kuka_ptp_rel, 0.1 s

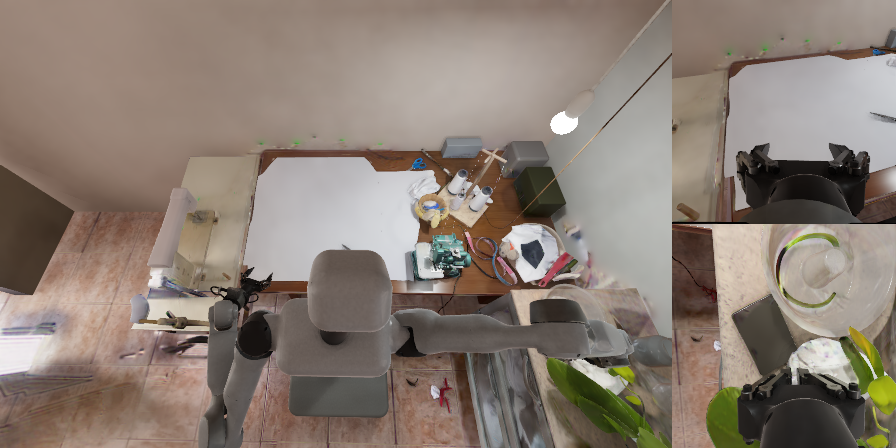R joints -53 -44 -65 83 84 -3 -34, -31 -836 257, -5 -29 -96, 2 -96 29, 10. L joints 116 -70 -72 -137 -25 34 33, 298 326 201, 79 -24 -57, -27 -96 2, 89. Camera -121 -28 1427, 47 3 -88, 2 -100 -2

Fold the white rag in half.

R: PTP_REL {A1 0.68, A2 0.00, A3 0.12, A4 0.57, A5 -0.40, A6 -1.05, A7 0.86}
R: GRIP(0.0)
